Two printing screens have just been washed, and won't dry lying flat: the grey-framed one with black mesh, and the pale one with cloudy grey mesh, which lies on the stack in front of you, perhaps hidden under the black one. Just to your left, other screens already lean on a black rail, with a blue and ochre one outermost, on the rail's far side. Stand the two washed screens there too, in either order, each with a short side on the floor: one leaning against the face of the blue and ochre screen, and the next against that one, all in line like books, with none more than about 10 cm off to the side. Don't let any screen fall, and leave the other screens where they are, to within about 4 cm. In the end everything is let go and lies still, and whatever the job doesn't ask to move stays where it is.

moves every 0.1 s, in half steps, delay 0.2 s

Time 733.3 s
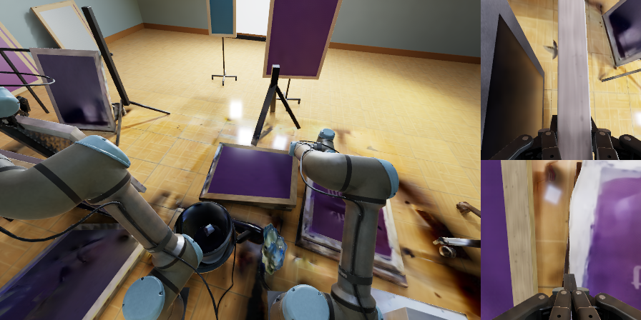C546 R616741450500600500597500477000 L291625416470588537525471592034

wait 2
L495506489
L492508479
L491512470
L492504471
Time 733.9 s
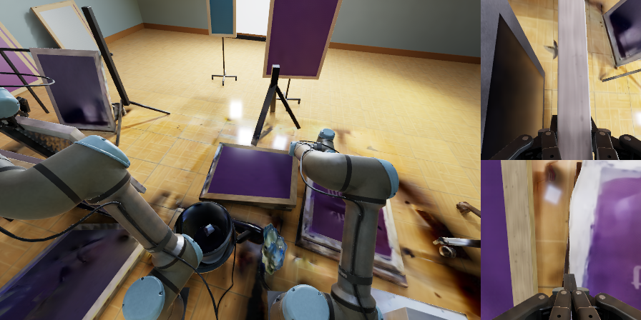C546 R616741450500600500597500477000 L289627414470588536525471592034

L495504475
L494502477500500500490
L495502479
L495502479
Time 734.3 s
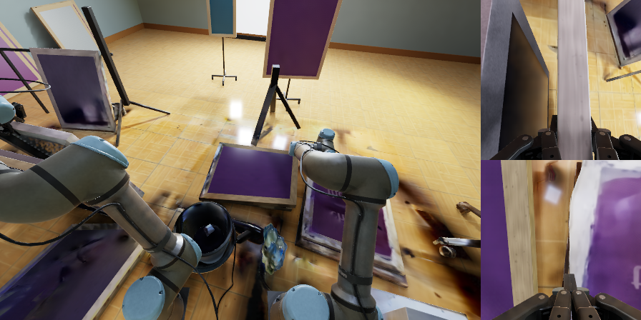C546 R616741450500600500597500477000 L288628409470588536525471592034

L498504480
L496500483
L497500485
L498500487
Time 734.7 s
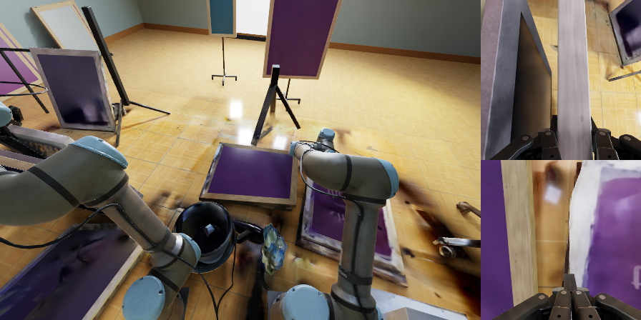C546 R616741450500600500597500477000 L287630406470588536525471592034

L499500488
L499498491
L499500496
L502502496
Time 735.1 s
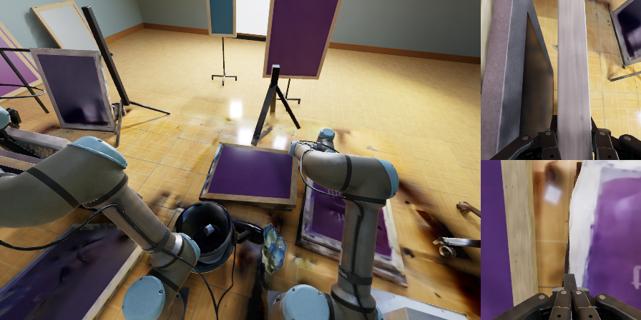C546 R616741450500600500597500477000 L286630404470588536525471592034

L501504497
L502504499
L502502499
L502504499
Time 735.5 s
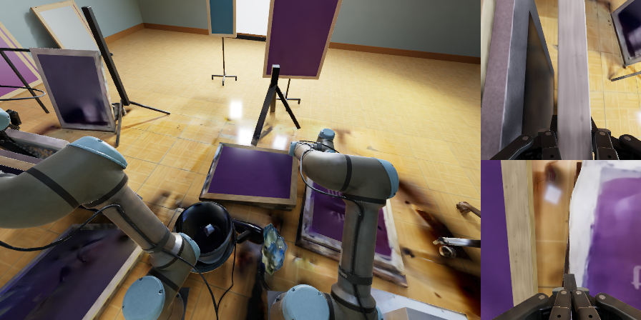C546 R616741450500600500597500477000 L286631403470588536525471592034

L502502499
L502500499
hold
L502498499
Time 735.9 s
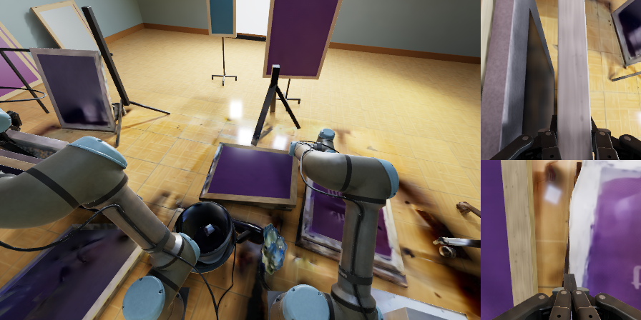C546 R616741450500600500597500477000 L286633403470588536525471592034

L502500499
L503502501
L503500501
L503500501
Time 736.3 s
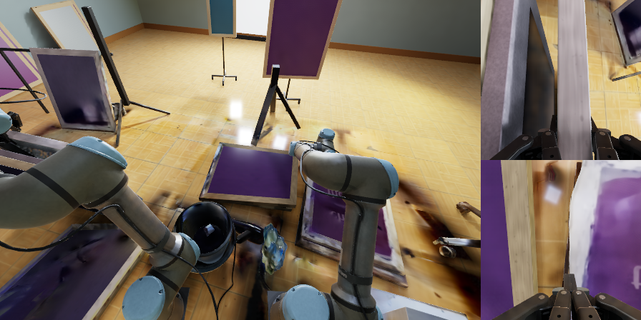C546 R616741450500600500597500477000 L286634403470588536525471592034

L503502501
L503504501
L503506501
L503504501
